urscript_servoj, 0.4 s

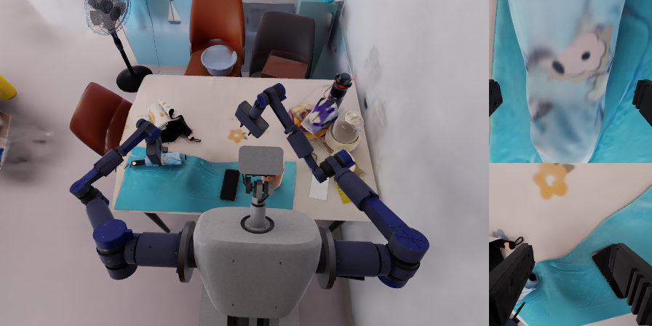R joints 13 108 60 -55 24 99 82, 594 51 261, 21 22 -95, -63 -71 -30, 46. L joints -12 50 -22 -77 -69 88 47, 540 496 63, 0 -1 -100, -99 -17 0, 81. Camera -138 28 1286, 48 2 -88, 4 -100 0
servoj([0.2325, 1.8834, 1.0469, -0.9560, 0.4161, 1.7216, 1.4246]) # right
rq_move(111) # right
servoj([-0.2054, 0.8730, -0.3903, -1.3442, -1.1966, 1.5370, 0.8260]) # left
rq_move(3) # left

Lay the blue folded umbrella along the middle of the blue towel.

rq_move(109) # right
servoj([-0.1785, 0.8837, -0.3761, -1.3217, -1.1804, 1.4982, 0.8309]) # left
rq_move(1) # left
